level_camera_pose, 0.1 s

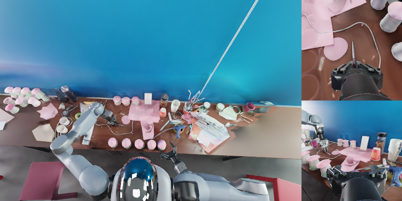R 113 1133 226, -46 34 82, 87 0 49, 94. L -306 1265 439, 36 92 -11, -30 1 -95, 13. Camera 1277, 1 88 48, 100 -1 0
R528783306454534582587500549094 L424816360536592489470501405013

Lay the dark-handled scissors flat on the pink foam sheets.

R528783306453534582587501549094 L425814360536593488470500404005
